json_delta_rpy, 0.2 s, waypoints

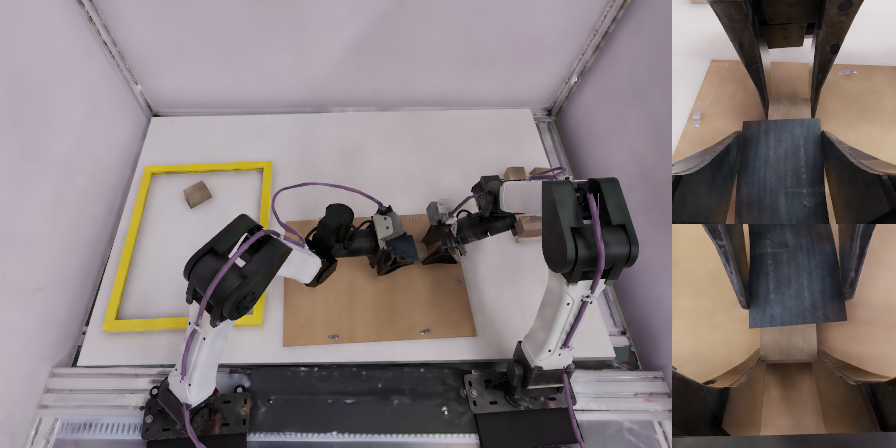R 304 -180 23, -5 88 -47, 100 5 -1, 38. L 307 -133 52, 9 -98 -18, -100 -8 -5, 65. Camera -98 30 856, 51 -1 -86, -7 -100 -3

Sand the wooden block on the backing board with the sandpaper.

{"right": {"position": {"x": -0.7, "y": 2.5, "z": 0.1}, "rotation": {"roll": -0.6, "pitch": 0.2, "yaw": 0.0}, "grip": 0.00}, "left": {"position": {"x": -9.5, "y": -10.7, "z": -24.0}, "rotation": {"roll": 3.7, "pitch": 3.2, "yaw": -0.6}, "grip": 0.27}}
